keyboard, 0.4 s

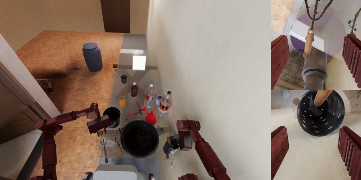R 333 865 332, 2 99 12, 12 -13 98, 45. L -241 974 424, 4 98 -20, 86 7 50, 49. Camera 1160, 2 73 68, 100 -3 0

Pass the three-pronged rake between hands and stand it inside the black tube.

R> x1 L> a1 f27 s30 i3 e12 l2
